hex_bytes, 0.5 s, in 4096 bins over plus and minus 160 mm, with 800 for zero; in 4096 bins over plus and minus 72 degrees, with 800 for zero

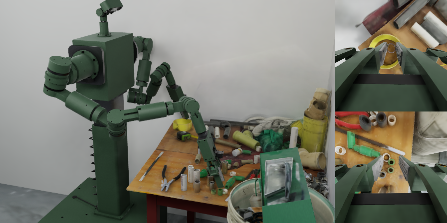R 218 810 1376, 36 93 -7, -22 1 -98, 39. L 103 795 2103, 34 91 23, 57 -1 -82, 22. Camera 871, 0 34 94, 100 0 0

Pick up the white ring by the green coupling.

83A8629D37E780282085178280B92A800800800CE4
